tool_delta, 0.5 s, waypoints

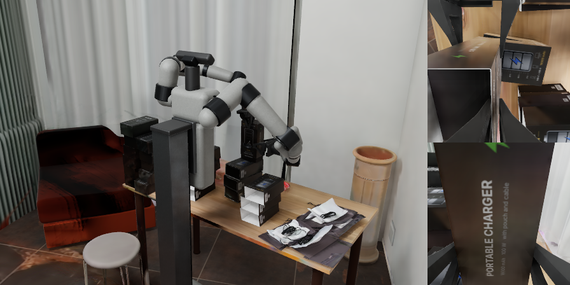R 227 689 1867, -76 0 65, 65 0 76, 62. L 177 596 1868, 13 99 -2, -65 7 -76, 7. Camera 969, 0 34 94, 100 0 0

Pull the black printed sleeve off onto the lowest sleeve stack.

R500500500500500500496 L471492447500514500515
